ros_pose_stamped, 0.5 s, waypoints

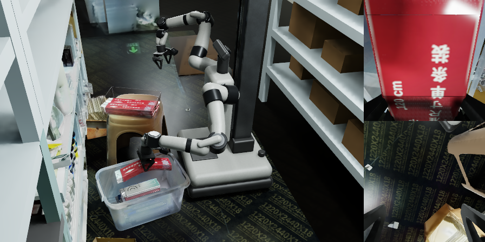R 272 -448 538, -13 12 -98, 66 75 1, 89. L 478 245 329, 15 1 -99, -16 99 -2, 55. Base. Camera 545 1633 1542, -15 -81 -56, -98 18 0
right_pose: {position: {x: 0.2716, y: -0.4476, z: 0.5379}, orientation: {x: -0.353, y: -0.931, z: -0.035, w: 0.082}}
right_gripper: {position: 0.0893}
left_pose: {position: {x: 0.4776, y: 0.2451, z: 0.3291}, orientation: {x: -0.082, y: 0.994, z: -0.002, w: 0.077}}
left_gripper: {position: 0.0554}
base: {forward: 0.0000, left: 0.0000, turn_left: 0.000}

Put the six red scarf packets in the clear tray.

right_pose: {position: {x: 0.2716, y: -0.4475, z: 0.5378}, orientation: {x: -0.353, y: -0.931, z: -0.035, w: 0.083}}
right_gripper: {position: 0.0891}
left_pose: {position: {x: 0.4799, y: 0.1870, z: 0.4972}, orientation: {x: 0.028, y: 0.997, z: -0.005, w: 0.066}}
left_gripper: {position: 0.0482}
base: {forward: -0.0001, left: 0.0002, turn_left: 0.000}
